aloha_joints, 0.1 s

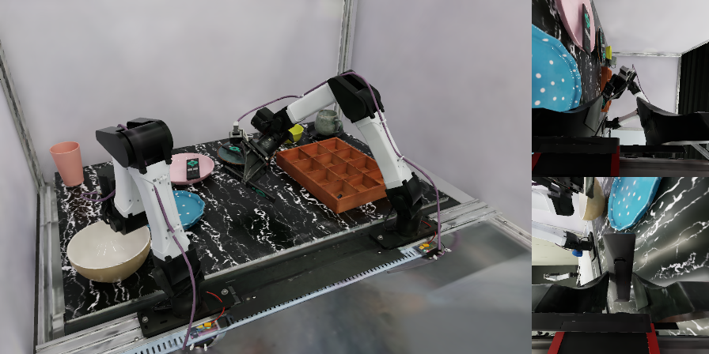R joints 25 126 89 -28 -64 -4, 330 18 85, -21 89 -41, 59 -22 -78, 44. L joints 18 102 25 76 61 -90, 350 244 151, 73 -68 -1, 2 1 100, 67. Camera -633 421 705, 78 -37 -51, -44 -90 0
[0.311, 1.786, 0.436, 1.322, 1.063, -1.566, 0.80, 0.441, 2.196, 1.546, -0.489, -1.111, -0.068, 0.52]

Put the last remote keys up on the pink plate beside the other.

[0.311, 1.786, 0.436, 1.322, 1.063, -1.566, 0.80, 0.407, 2.118, 1.379, -0.015, -1.189, 0.378, 0.34]
